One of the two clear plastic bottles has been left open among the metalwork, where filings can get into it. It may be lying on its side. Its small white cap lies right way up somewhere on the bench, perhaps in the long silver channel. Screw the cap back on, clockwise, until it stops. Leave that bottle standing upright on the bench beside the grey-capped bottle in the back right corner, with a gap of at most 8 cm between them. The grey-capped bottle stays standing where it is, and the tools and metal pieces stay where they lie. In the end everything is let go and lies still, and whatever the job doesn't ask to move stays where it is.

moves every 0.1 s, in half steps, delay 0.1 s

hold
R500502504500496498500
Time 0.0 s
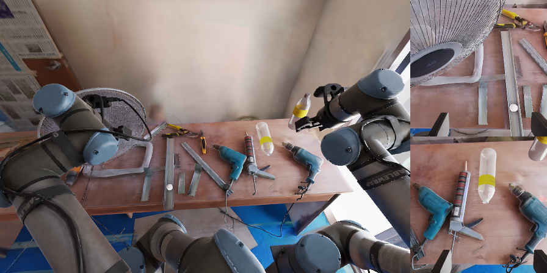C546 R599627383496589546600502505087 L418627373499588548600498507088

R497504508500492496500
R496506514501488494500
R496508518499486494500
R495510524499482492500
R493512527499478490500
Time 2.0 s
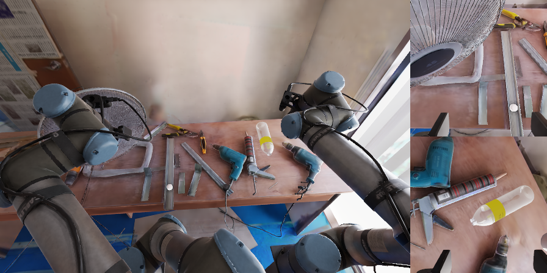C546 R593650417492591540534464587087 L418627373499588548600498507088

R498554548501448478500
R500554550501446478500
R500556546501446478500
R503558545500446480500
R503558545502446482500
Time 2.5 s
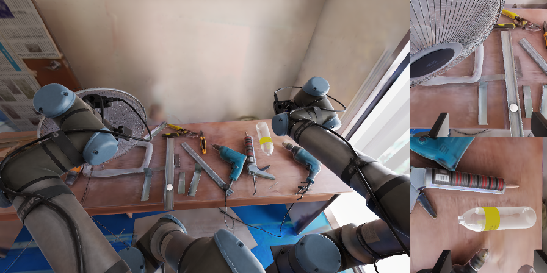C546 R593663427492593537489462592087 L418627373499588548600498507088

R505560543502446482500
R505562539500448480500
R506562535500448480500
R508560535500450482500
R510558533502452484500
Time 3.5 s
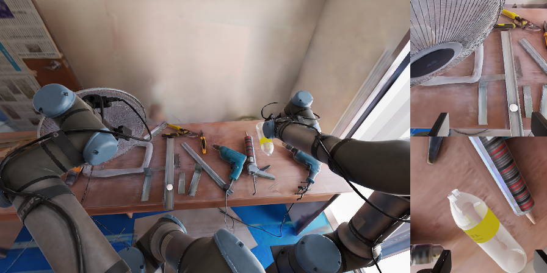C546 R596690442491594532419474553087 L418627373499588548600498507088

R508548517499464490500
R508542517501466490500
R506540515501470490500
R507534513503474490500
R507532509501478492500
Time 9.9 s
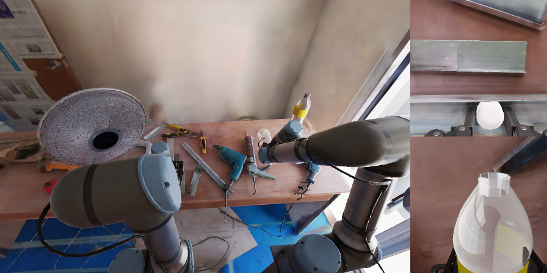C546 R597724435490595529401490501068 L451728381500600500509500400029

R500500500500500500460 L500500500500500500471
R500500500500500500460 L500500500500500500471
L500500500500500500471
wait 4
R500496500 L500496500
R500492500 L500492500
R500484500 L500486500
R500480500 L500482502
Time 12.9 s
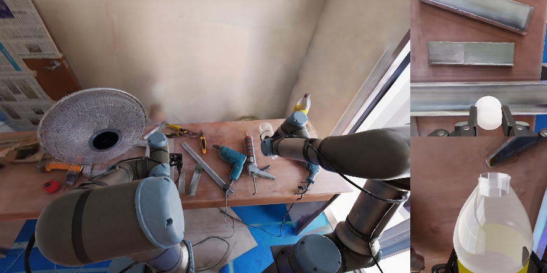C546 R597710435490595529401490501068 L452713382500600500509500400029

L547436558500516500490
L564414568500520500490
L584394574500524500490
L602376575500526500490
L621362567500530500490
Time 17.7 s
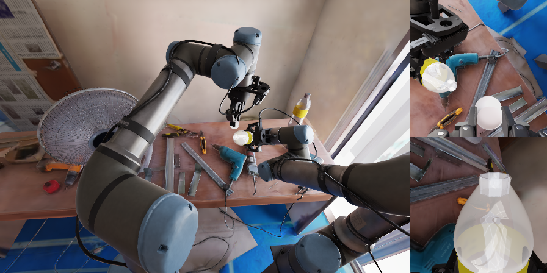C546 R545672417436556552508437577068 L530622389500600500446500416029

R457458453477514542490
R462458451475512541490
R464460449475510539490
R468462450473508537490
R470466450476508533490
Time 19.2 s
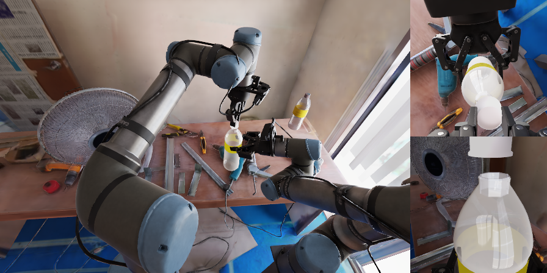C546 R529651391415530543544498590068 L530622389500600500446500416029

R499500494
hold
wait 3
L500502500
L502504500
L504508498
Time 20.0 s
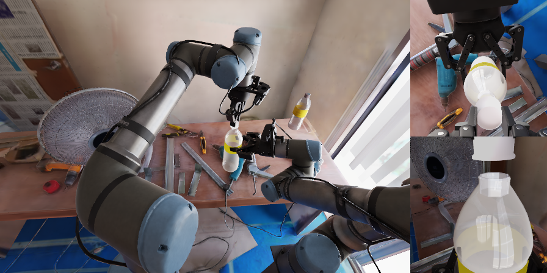C546 R529651390414529542544500590068 L530623389500600500446500416029

L506508497
L504512498
L502510498
L500508500
L500506498
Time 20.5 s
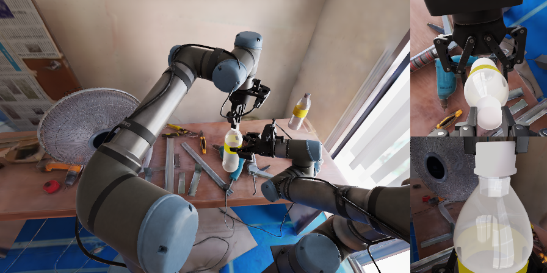C546 R529651390414529542544500590068 L531625389500600500446500416029

L500506500
L500508500
L500506500
L500506500
L500504498
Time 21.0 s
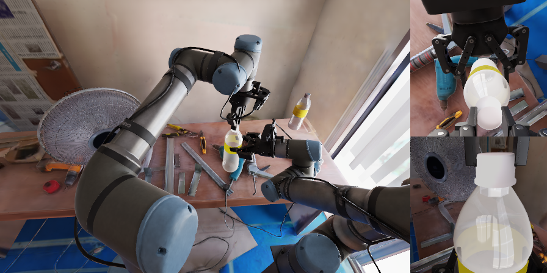C546 R529651390414529542544500590068 L531627389500600500446500416029

L500504500
hold
L500502500
L500502500
L500504500
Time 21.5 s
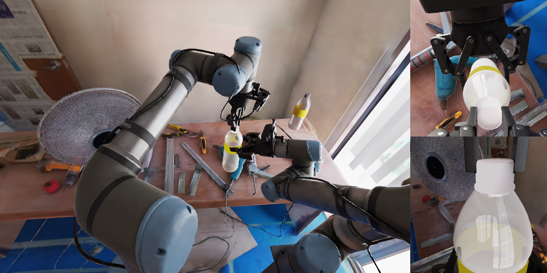C546 R529651390414529542544500590068 L531628389500600500446500416029

L500504500
L500504500
L500504500
L500504498
L500506498
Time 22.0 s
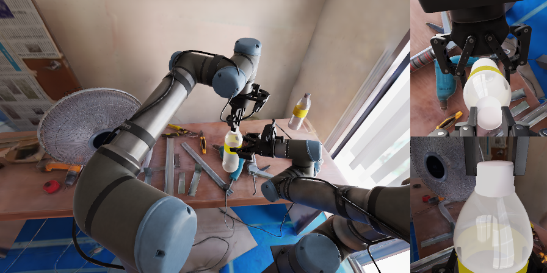C546 R529652390414529542544500590068 L531629389500600501446500416029

L498508498
L500508498
R498496500 L500506498
R498496502 L500506498
R500496502 L500506498498522502490
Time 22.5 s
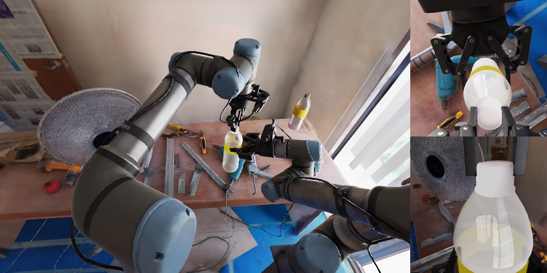C546 R529652390414529542544500590068 L531629389500600501446501416029

R500496500 L500506500498546502490
R500494500 L500504500498578502490
R500494500 L500504500498592500490
R500496500 L500506500498600500490
L500506500498600500490
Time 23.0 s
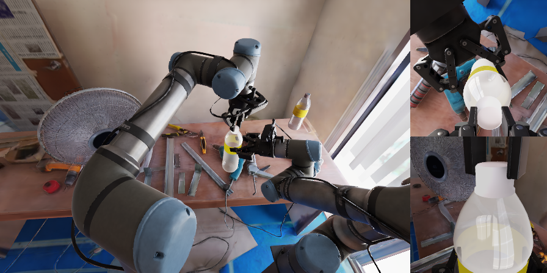C546 R529652390414529542544500590068 L531629389500600500409500458029

L500506500500586502490
L500504500498572500490
L500504500498538500490
L500504500498516500490
L498504500
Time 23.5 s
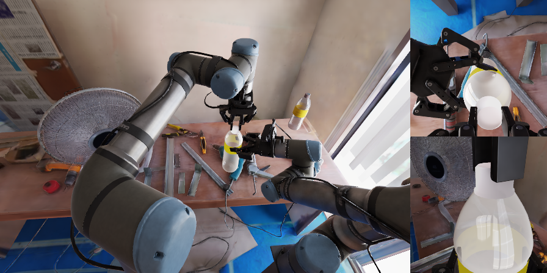C546 R529651390414529542544500590068 L531629389500600500400500504029

L498504500
L500504500
L500506500
L500506500
L500506500
L500506500
L500506500
L500506500
L500506500
L500506500
L500506500498522500490
L500506500498546502490
L500506500498578502490
L500506498500594502490
L500506498500604500490
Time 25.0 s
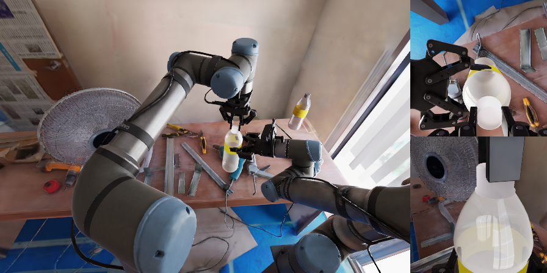C546 R529651390414529542544500590068 L531629389500600500410500544029

L500506498498604500490
L500502500498604500490
L500502500498604500490
R500504502 L500500500500604500490
R500504500 L500502500500604500490
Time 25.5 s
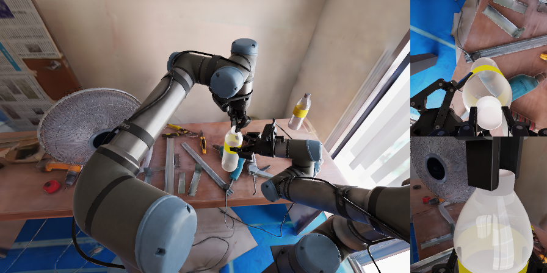C546 R529651390414528542544500590068 L532630389500600500473500596029

R500504500 L500500500500604500490
R500504500 L500500500500604500490
L500500500500604500490
L500500498500604500490
L500500498500604500490
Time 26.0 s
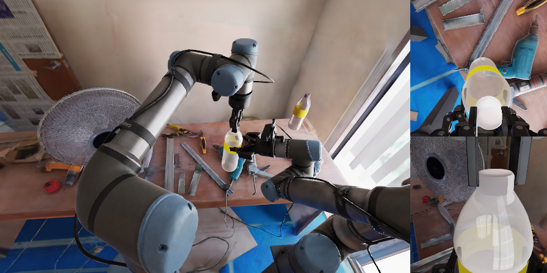C546 R529651390414529542544500590068 L532630389500600500546500589029

L500498498500604500490
L500498500500588500490
L500498500500574500490
L500498500500540500490
L500498500500516500490
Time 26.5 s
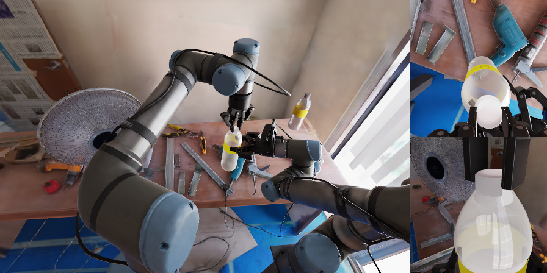C546 R529651390414529542544500590067 L532630388500600500594500535029

hold
hold
hold
hold
L500498500500500500526
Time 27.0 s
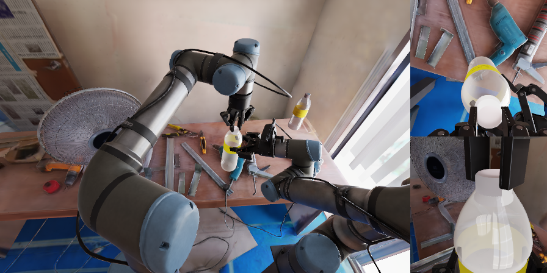C546 R529651390414529542544500590067 L532630388500600499594500535029

L500498500502500500526
L500498500502500500526
L500500500500500500519
L500496500498500500507
L500490500
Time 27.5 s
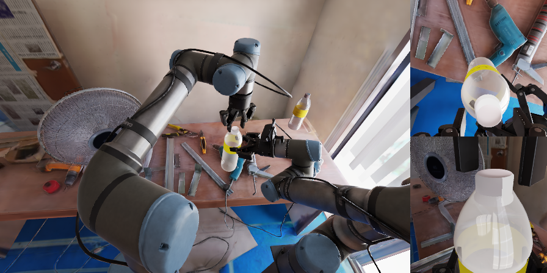C546 R529651390414529542544500590067 L532629388500600500594500535055

L498482502
L498478502
L500476502
L500476500
L500474500
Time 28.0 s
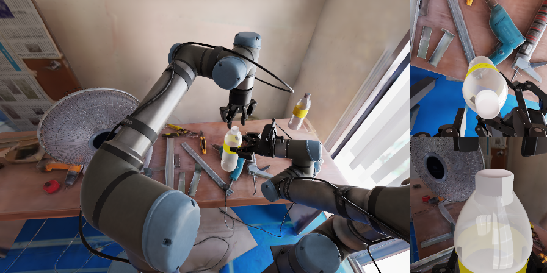C546 R529651390414529542544500590067 L532625388500600500594500535055

L500474500
L500478502
L500484500
L500492500
hold
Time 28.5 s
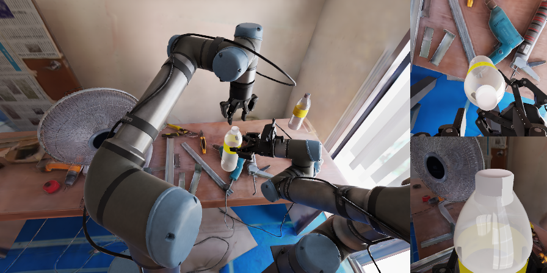C546 R529651390414529542544500590067 L532620388500600500594500535055

hold
hold
R506500521500506498490
R525500578498518498490
R560506656498536498490
R608518728496554498490
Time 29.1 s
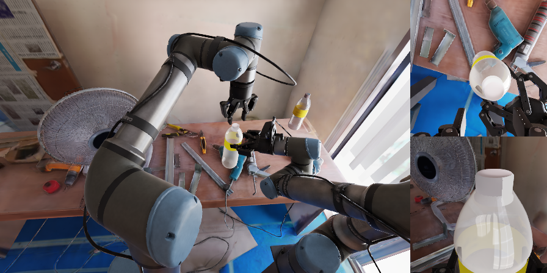C546 R533651402419530550553500585067 L532620388500600499594500535055

R662534775496568498490
R621526684498546498490
R657540688498550498490
R710560700498558498490
R690554678498552500490
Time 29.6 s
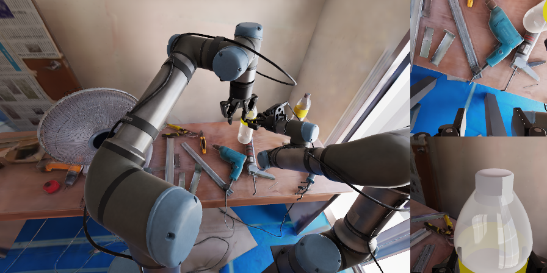C546 R569659454450532580585500553067 L532620388500600500594500535055

R706566645498550500490
R732574630498552500490
R708566613498546500490
R681562574498538500490
R661558551500532500490
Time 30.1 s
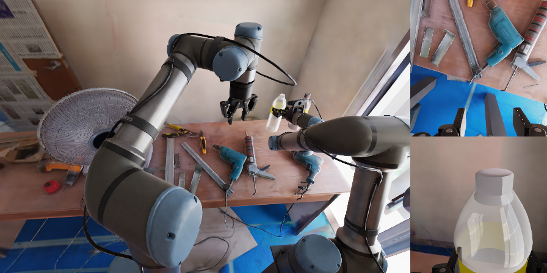C546 R611673480480533592598500521067 L532620388500600500594500535055

R667558550500534500490
R572528519500514500490
R518508504
hold
hold
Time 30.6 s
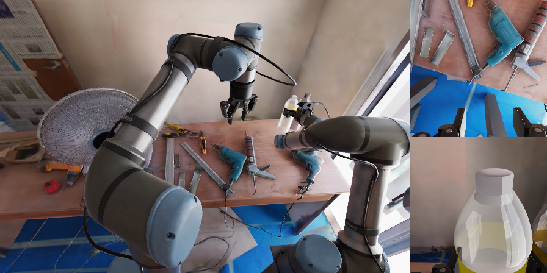C546 R632680486494533594600500507067 L532620388500600500594500535055

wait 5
R500506500
R500510500
R500514500
R500512500
R500512500
R500510500
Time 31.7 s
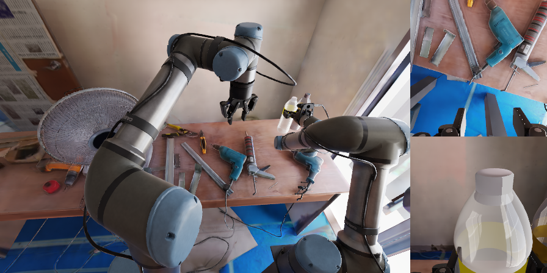C546 R632683486494533594600500507067 L532620388500600500594500535055

R500510500
R500508500
R500508498
R500506498
R500506498
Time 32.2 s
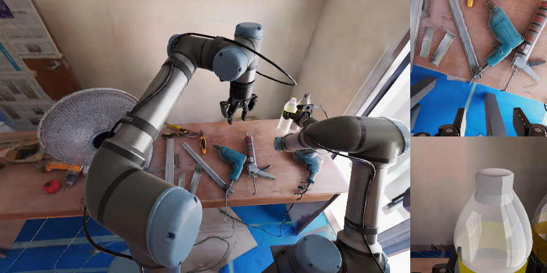C546 R632684486494533594600500507067 L532620388500600500594500535055

R500506500
R500506500
R500506500
R500504500
R500504500
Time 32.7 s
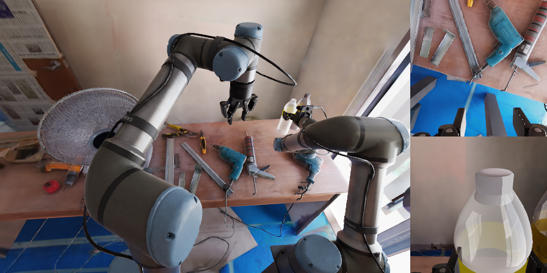C546 R632686486494533594600500507067 L532620388500600500594500535055

R500504500
R500504500
R500506500
R500506500
R500506500
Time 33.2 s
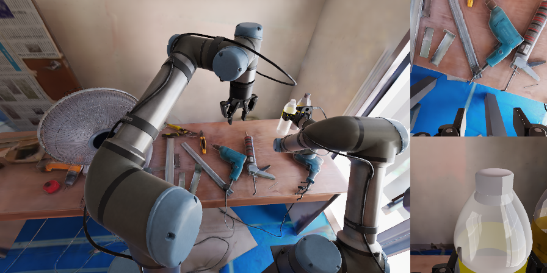C546 R632687486494533594600500507067 L532620388500600500594500535055

hold
hold
hold
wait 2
R500502500500500500520
R500500500500500500520
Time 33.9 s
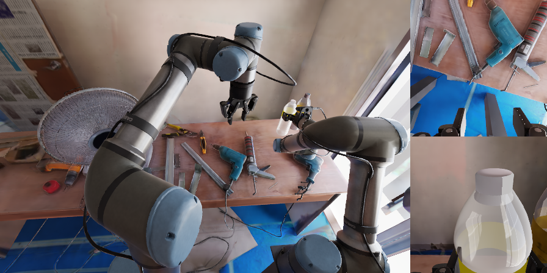C546 R632687486494533594600500507067 L532620388500600500594500535055

R500500500500500500520
R500498500500500500512
R499496494
R499494488
R501490478
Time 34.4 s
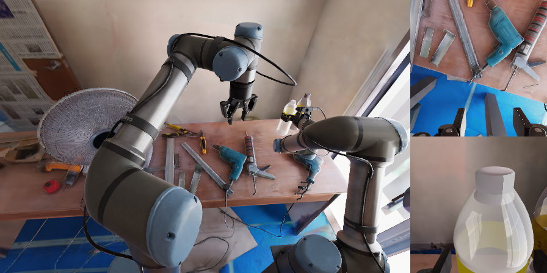C546 R632688485494534594600500507087 L532620388500600500594500535055

R503486472
R502484470
R501484472
R500486482
R502484480
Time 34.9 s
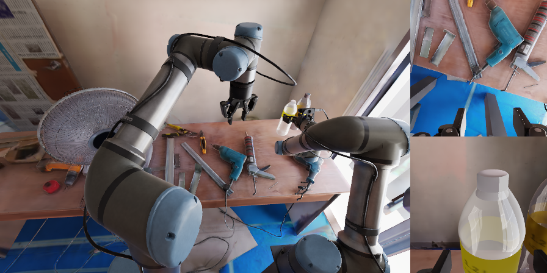C546 R633685480494534594600500507087 L532620388500600500594500535055

R501482478
R501478472
R501478474
R503476474
R501478474
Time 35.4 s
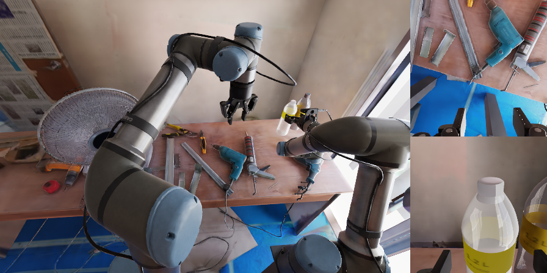C546 R633681474494533594600500507087 L532620388500600500594500535055

R501480478
R500484482
R501490492
R500494496
hold
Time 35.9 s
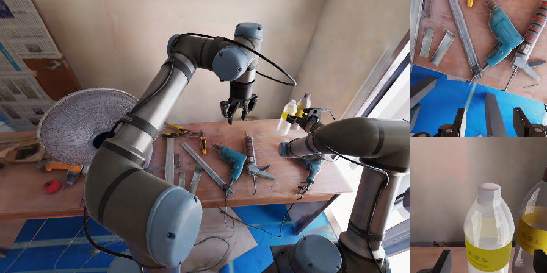C546 R633679471494533594600500507087 L532620388500600500594500535055

hold
hold
hold
hold
hold
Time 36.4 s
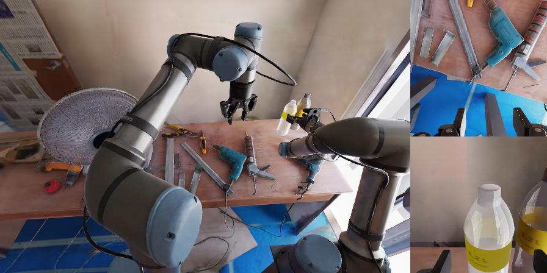C546 R633678471494533594600500507087 L532620388500600500594500535055

hold
hold
hold
hold
hold
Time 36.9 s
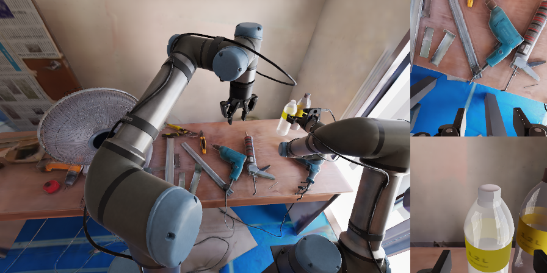C546 R633678471494533594600500507087 L532620388500600500594500535055

hold
hold
hold
hold
hold
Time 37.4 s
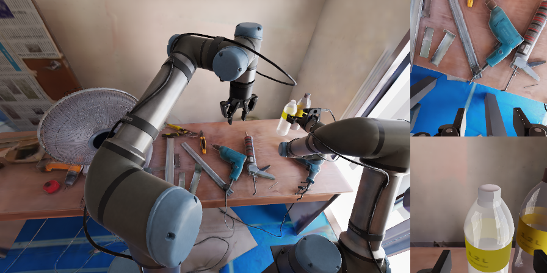C546 R633678471494533594600500507087 L532620388500600500594500535055

done
